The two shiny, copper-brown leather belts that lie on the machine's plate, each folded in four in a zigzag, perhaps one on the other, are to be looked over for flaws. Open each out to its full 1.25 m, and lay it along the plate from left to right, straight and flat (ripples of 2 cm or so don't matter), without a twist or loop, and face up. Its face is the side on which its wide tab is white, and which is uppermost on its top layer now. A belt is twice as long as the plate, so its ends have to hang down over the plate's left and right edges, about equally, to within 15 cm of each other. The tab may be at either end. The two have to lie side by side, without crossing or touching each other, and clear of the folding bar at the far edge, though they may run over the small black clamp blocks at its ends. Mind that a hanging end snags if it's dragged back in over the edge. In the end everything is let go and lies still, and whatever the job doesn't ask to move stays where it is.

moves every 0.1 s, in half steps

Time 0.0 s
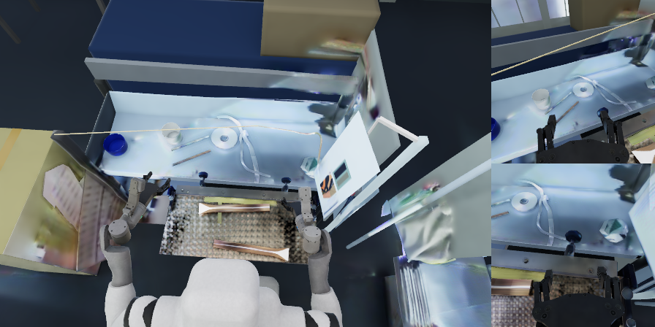C563 R553787357491559580599501510072e573776231 L418755368532526591594503466073e397773238

R486500498498492498481 L512510499491506505500
R471500495496482497481 L526518497481512508500
R461500497495474495488 L536522496477518511500
R459500497493472493500 L540526495475520513500
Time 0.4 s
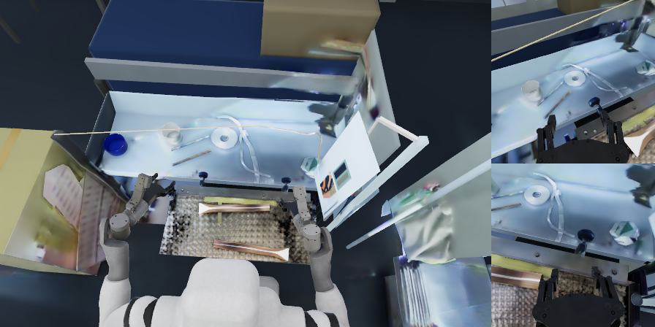C563 R546787356481562577597500524054e580773233 L423760367538541583590503457073e391769243

R457500495493470493500e569462534 L537528493474522515500
R457498497495468495500e573454535 L539526493476522517500e437442548
R466500498497468492500 L535528494478522517500e437434548
R464500498495468493500 L533532492476524519500
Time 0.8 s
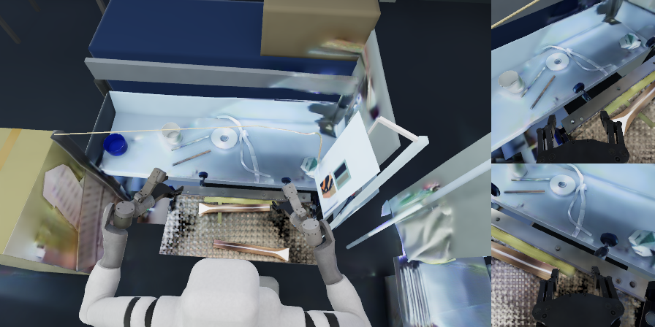C563 R537788355466566568589498546054e592765241 L431766365545559567582503442073e380758252

R466500498495468493500 L533534490478526519500
R468498498497466492500e558438549 L533530490480526519500
R472498499497464492500e555432550 L531532488482528518500
R478500501497464492500 L527530491486528518500e474428550
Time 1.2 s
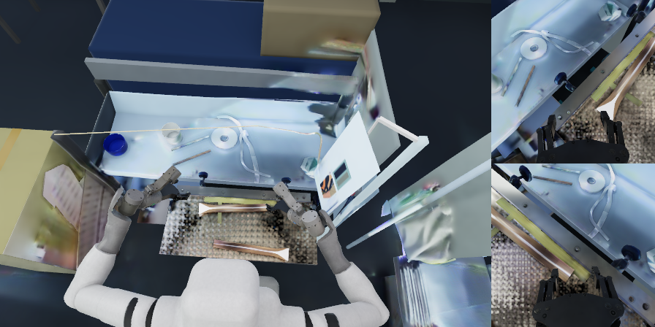C563 R529788353453569555574497568054e602754250 L439773362548573548568503427073e373746263

R480500502497464494500 L525532491486528518500e482436549
R480500502497464494500 L523532489488528518500
R482500504497466494500 L525530489490530515500
R482500504497464494500 L525530487490530515500
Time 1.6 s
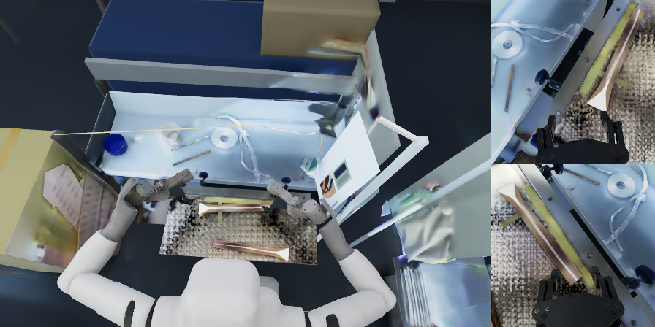C563 R524789353443572538553497585054e605746260 L444780359547583531550504414073e372738273

R484502504497464494500 L525528487492530515500
R485500506498466496500 L524526485492530513500
R482502504498464496500 L522528483491532511500
R486502504498466496500 L520528485493530511500
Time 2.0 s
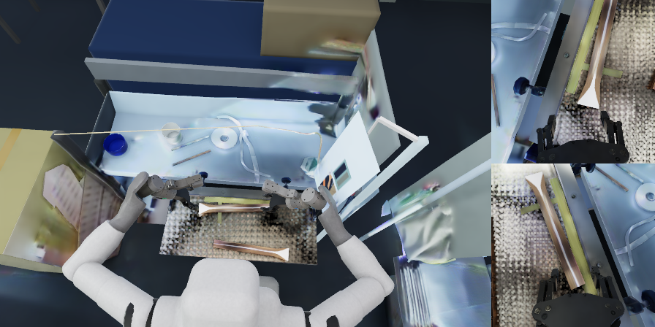C563 R521790352437575520528498596054e603742269 L448786355544588515529502404073e375735280

R493500505500480498500 L513516492497518506500
R495500505500484498500 L511512493499516504500e502476518
R492504501498478498500 L509516491499518506500e502472518
R492502503500480498500 L503516492499516508500
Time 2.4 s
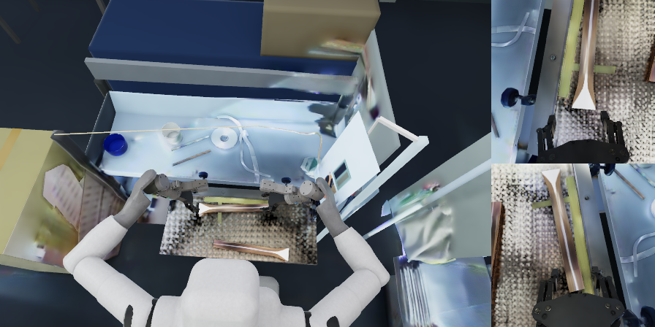C563 R519790352435576510513499599054e600740275 L450790353542591508516501401073e376732284

R497502504500486498500e495480523 L505512493499512504500
R496502500500488498500e497476523 L507510493498512502500
R500502502500488498500 L505510493499512504500
R498500500498486498500 L505510493499512504500e504478516
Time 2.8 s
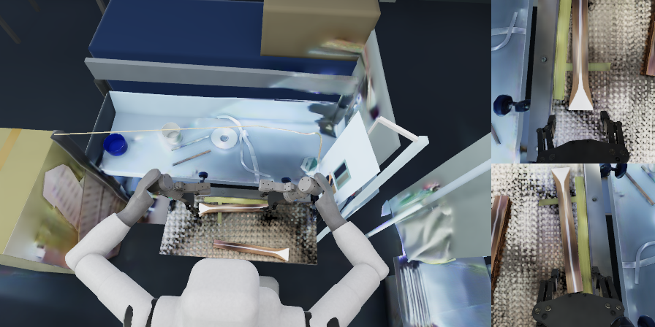C563 R519791352436576503504500600054e599737280 L452792352540592503508500400073e377731286

R498502502498486498500 L507510493498514502500e502474516
R497500504500490498500 L498508498500510504500
Re501480512 L500504500
Re505480505
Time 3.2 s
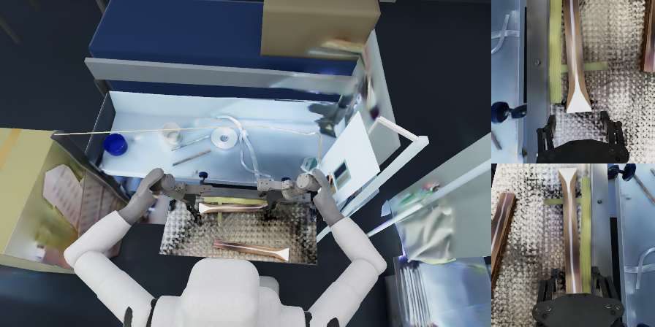C563 R518791352436577498498501600054e597736283 L452793351539592501502500400073e377728288

R506500501
hold
hold
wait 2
L504520498
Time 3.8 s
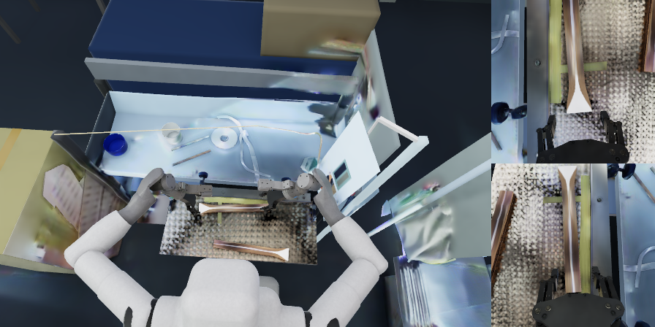C563 R518791352436577499498500600054e598734283 L453794351539592501502501400073e377729288

L506536497
L505542493
L505534495
L506526497e503496506
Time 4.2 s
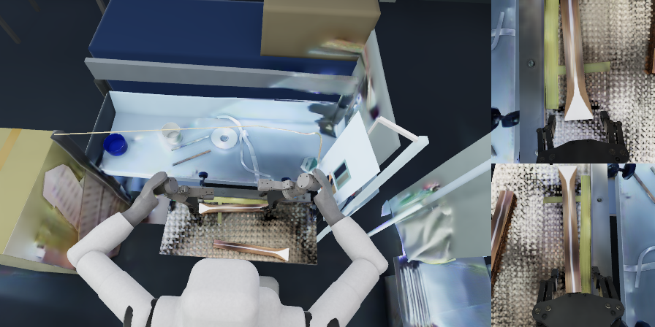C563 R518791352436577499498500600054e598734283 L454801350539592501502500400073e378731288

L504518498e503490508
L500512500
L500512500
L500514500
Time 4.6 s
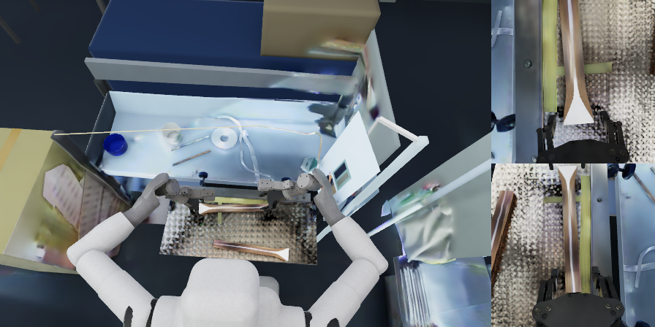C563 R518791352436577499498500600054e598734283 L454803350539592501502500400073e378730289

L502516498
L504516500498500500500
L502512500498500500464
L500506500498500500464
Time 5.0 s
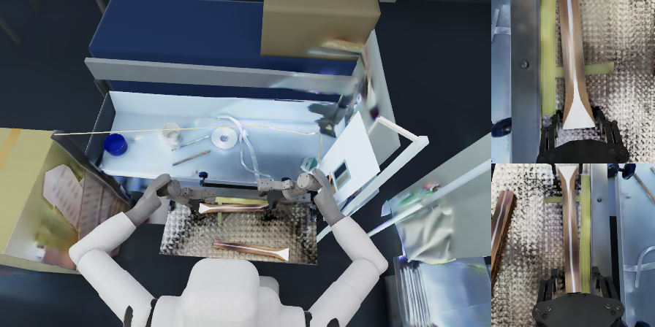C563 R518791352436577499498500600054e598734283 L455806350539592500502500400054e379731289

L500502498500500500476
L500500498500500500489
L500500498500500500489
L500500498500500500489
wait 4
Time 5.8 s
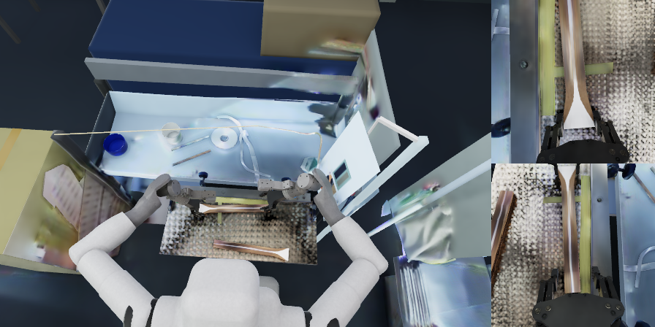C563 R518791352436577499498500600054e598734283 L455806350539592500501500400048e379730289

L496466500500500504490
L492432501499500506490
L483404506501500508490
L471392508503500508490
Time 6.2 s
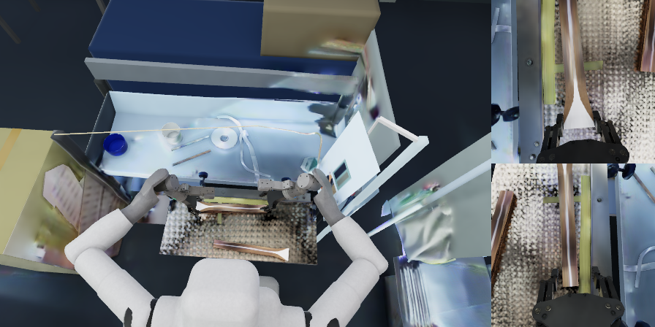C563 R518791352436577499498500600054e598734283 L452792349534594498501498400048e378725290

L459392509505500507490
L449396508505500507490e482432488
L434406508503498508490e479406478
L420412508503498510490
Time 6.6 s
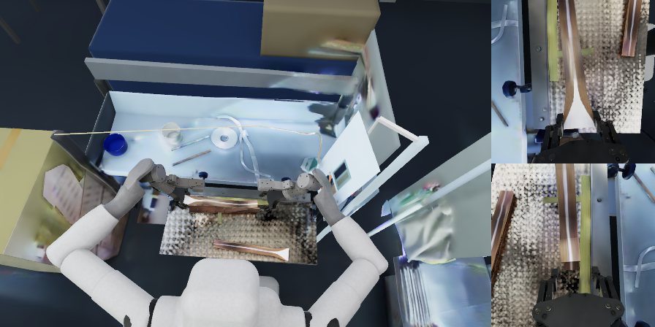C563 R518791352436577499498500600054e598734283 L441773349529596498501498400048e374710286

L414424509503498510490
L418430508503498508490
L448458506
L477482509
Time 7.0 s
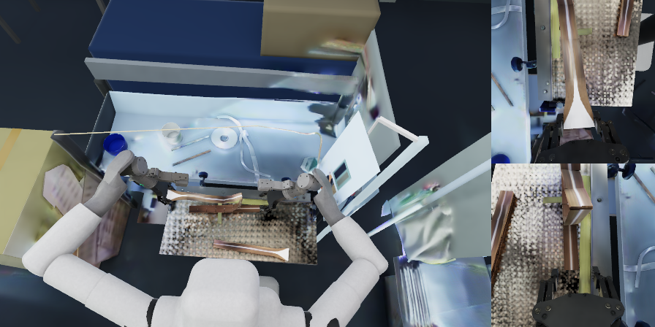C563 R518791352436577499498500600054e598734283 L429763349526597500502499400048e372695281

L498498502
hold
hold
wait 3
R487522496500498502492
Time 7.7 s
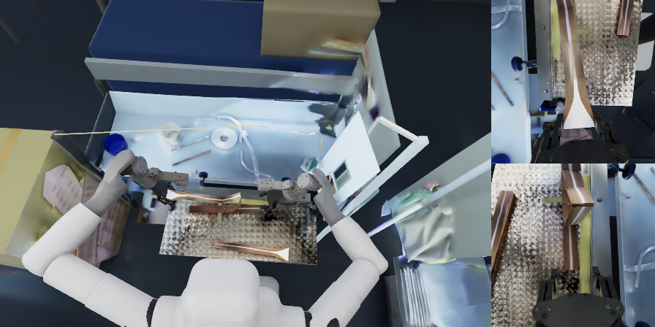C563 R518791353436577499498500600053e598735283 L429763349525597500502499400048e373695281

R479540491500496502492
R482538486498498500495
R489532493
R490532497e495496507
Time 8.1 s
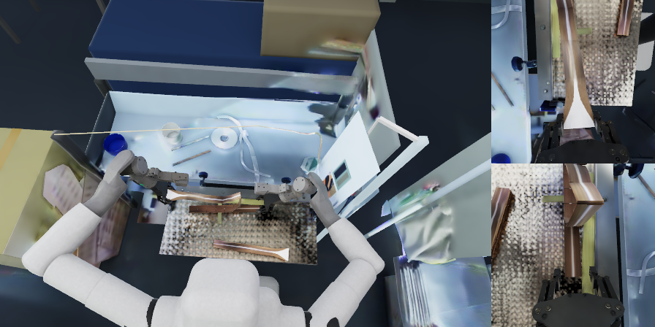C563 R515797351436576498497500600047e596737283 L429763350525597500502499400048e373695281

R489534495e495494509
R496526499
R494520499
R494516499
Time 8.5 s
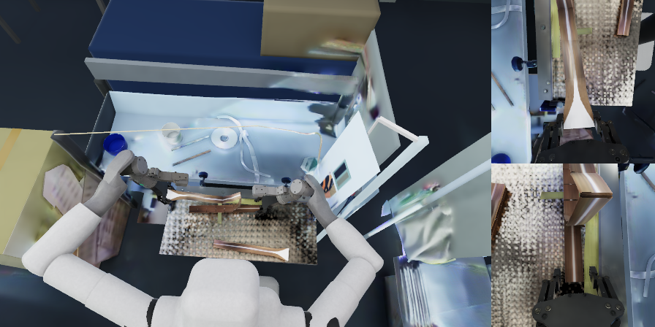C563 R513802351436577498497500600047e596737284 L429763350525597500502499400048e373695281

R496518497
R498518498
R498520498
R498516498e497494506
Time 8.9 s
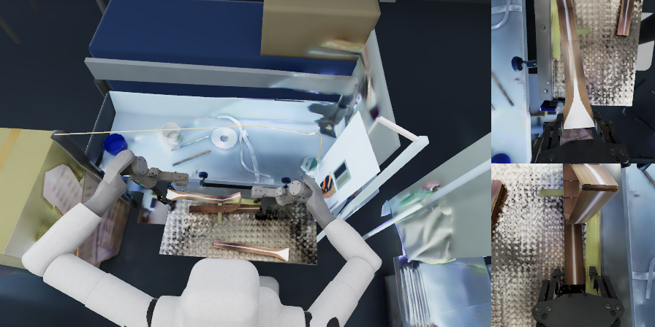C563 R512805351436576498497500600047e595738284 L429763350525597500502499400048e373695281

R498510498500498500473e499492506
R502502502500498498473
R502502502500500498483
R500502500500500500489
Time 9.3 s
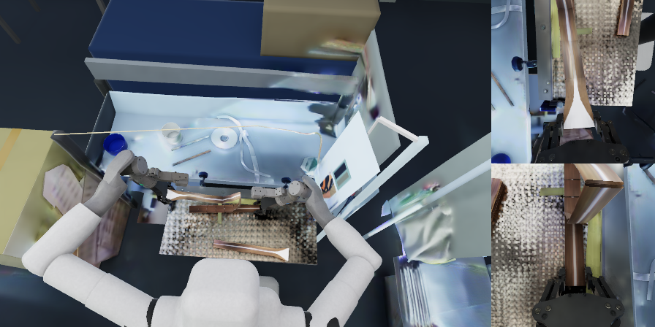C563 R512806351436577498496500600032e595736285 L429763350525597500502499400048e372695280

R500502500500500500489
R500500500500500500489
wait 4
R514474500 L500500496503502494490
R529448503502500498490 L499500492506504485490
R521456507 L497500492505502489490
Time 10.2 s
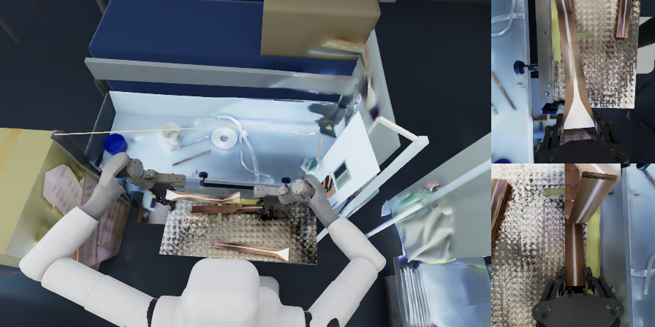C563 R516800351437577498496500600032e597734284 L429763349531595502501502400048e370697277

R520454500506502499490 L497502492503502492490
R529446488506502499490 L497504492505502489490e489500475
R537432489508502499490 L493506491505502489490e486502469
R523456493 L493504493503502496490
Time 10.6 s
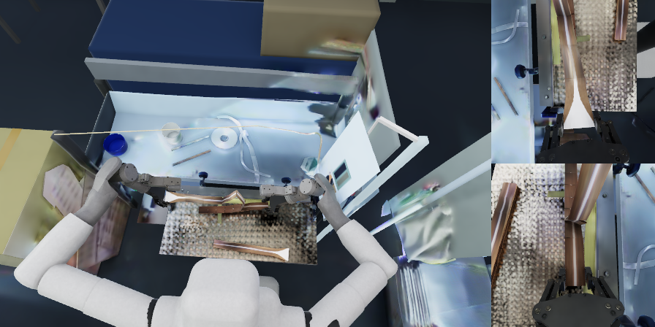C563 R521791349437578501497496600032e603729279 L428763347537593504499505400048e368698273

R518462480504504500490 L495504495503500496490
R521456459506506497490e541464455 L493506495503502494490
R526448452508506497490e545458442 L491506493501502494490
R518466468 L495506495
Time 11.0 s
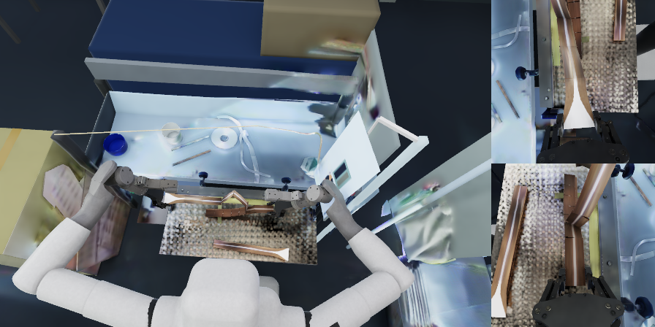C563 R526783342439579507501493600032e610723270 L427764347540591505498507400048e367700270

R516470466504502500490 L495506495502500498490
R521462455506506499490 L493508495501502496490
R526456446508508497490 L491510495e496502486
R516472464506504497490 L494506497
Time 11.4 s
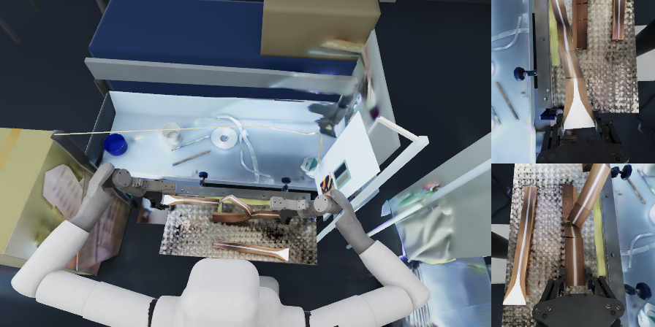C563 R530776333440579512505489599032e615719259 L426765346542591505497507400048e366701269

R518472466504504498490 L494504497502500498490
R527464456504506498490 L491506495
R534458449506506497490 L489510495501500496490
R522472467504504498490 L496506497
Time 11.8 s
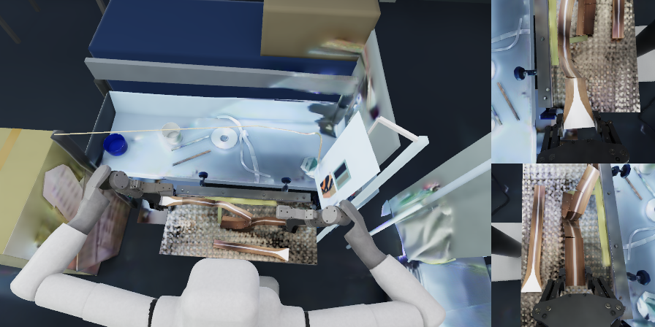C563 R535770325442580516508486599032e618713247 L425766345544590506497509400048e365702267

R529472474504504498490 L493508495500500498490
R543466471501506496490 L489510495502502498490
R552460467503506494490 L487514494
R532472480 L491510495
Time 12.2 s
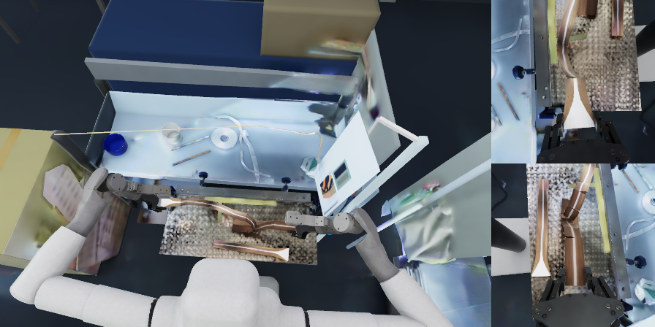C563 R543764319445581519511485598032e619708237 L423768345545589507496510401048e365704265

R539478487501502496490 L494508497
R555478485499502494490 L492508497500502498490
R569474487501504492490 L490510497
R545482492501504494490 L492508497
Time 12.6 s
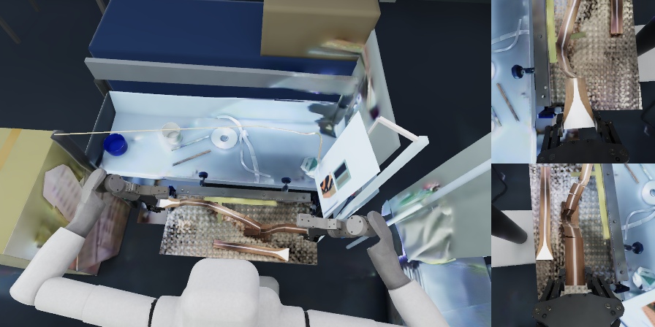C563 R554760316449584519512485598032e618705229 L422769344546589507495510401048e364705264

R546484494501504494490 L493508495
R559482491499502492490 L493508495
R573478491501504490490 L493508495
R546484496501504494490 L496506497
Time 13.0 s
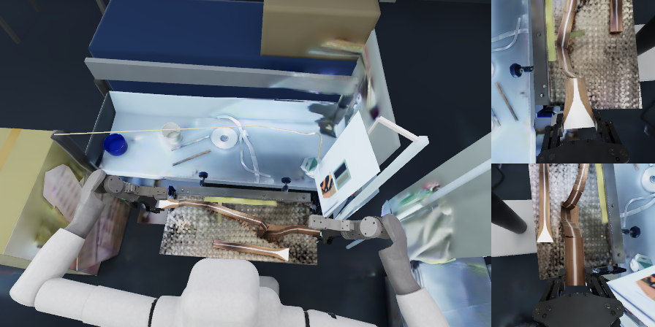C563 R565757313454587519513485598032e617703224 L421770344546589507495510401048e364705264

R546486494501504494490 L494506497500500498490
R561486490499502490490e493474477 L492508497
R573482491501504490490e491468475 L492508497
R547492490499502494490 L494506497
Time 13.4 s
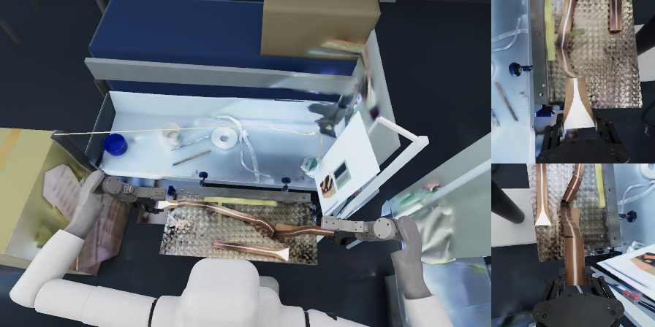C563 R576754312460589520513484598032e616699220 L420771344547588507495510401048e364706263

R547492492499502492490 L494506497
R561488490499502490490 L492508497
R571484491499504490490 L492508497500502500490
R547490492497504494490 L494506497
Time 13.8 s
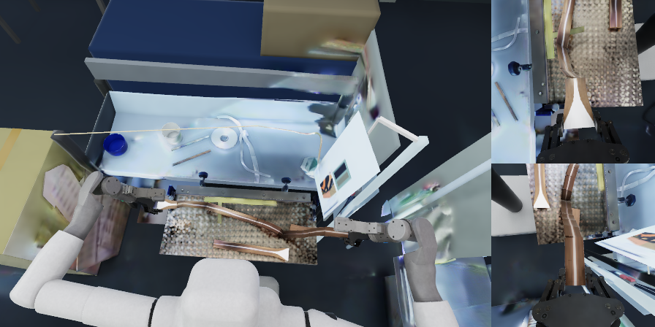C563 R588752310465592520514484598032e614694217 L418772344547588507494511401048e364706262

R547494490497504492490 L494506497
R561490488499502490490 L492508497
R573486489499504488490 L491510495
R547492492497502492490 L494508497
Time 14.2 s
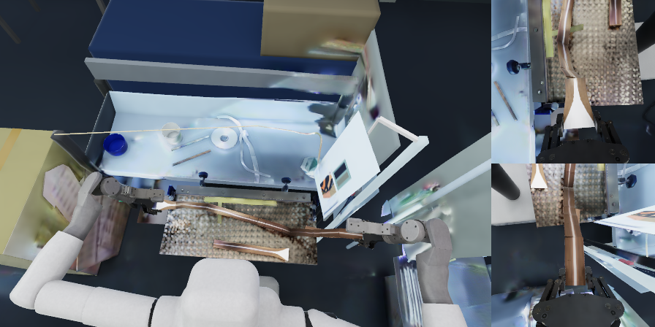C563 R600750308472594520514484598032e612688216 L417773343547588507494511401048e364707262

R547492490497502494490 L492508497
R561490488497502492490 L490508497
R575488489499504488490 L490510497
R547492492499504492490 L494508497
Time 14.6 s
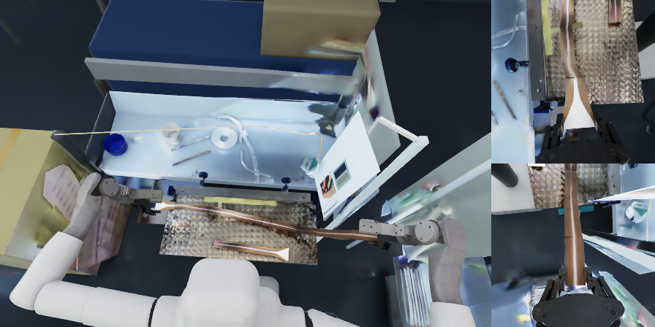C563 R611748306478596519515484598032e610682216 L416774343547588507494511401048e364707262

R547492492499504492490 L487512496
R562490492499502490490e491472509 L479516496500502500490
R575486491497502488490 L475518497
R543492493497502494490 L486512498
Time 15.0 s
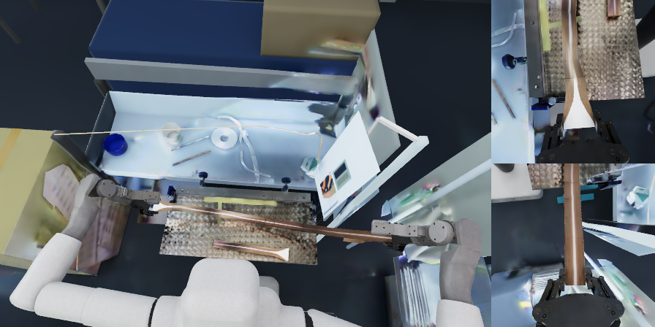C563 R623746305484597518515485598032e609678218 L413777343547588506493511401048e363708261

R508528499497500504490 L477518497498500502490
R486558504493496511490 L466526498497500506490
R482574502490496513490 L457532497497498508490
R490546501495498509490e505500524 L475520497
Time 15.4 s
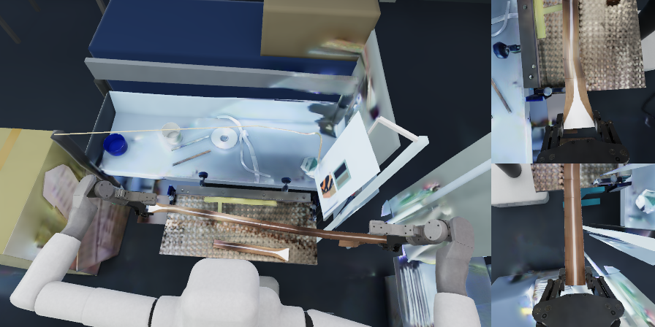C563 R621756305477596513514490598032e611682222 L407781343543590506492510401048e364708261

R490546501497498508490e503496522 L477516497499498504490
R488558499493496507490 L468518500497500506490
R478572503491496511490 L462522501497500506490
R486546504495498507490 L476516499497500506490
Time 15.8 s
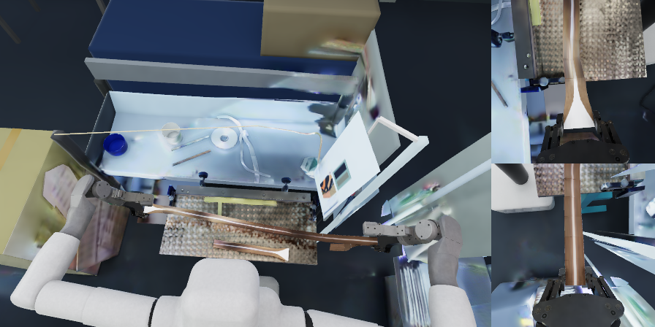C563 R618767306472595509512494599032e614684227 L401784343540591504492508401048e364708262

R483542508498498502490e504504520 L468516498497498506490
R473552513e505504522 L454518500499500508490
R465566508496496502490 L443522499497500508490
R476542505 L466516498
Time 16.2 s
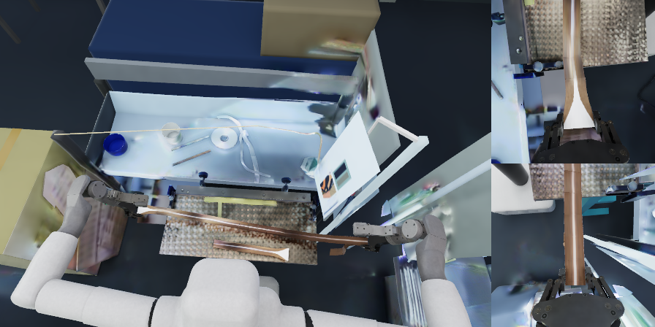C563 R613777308470595508511495599032e615688230 L393787344536593503491507401048e364708262

R469536514 L462514501497498506490e500508502
R463542523500500496490 L450514500499498506490e500510502
R451552524e511536525 L442516501499498506490
R466532518e506520519 L458512499
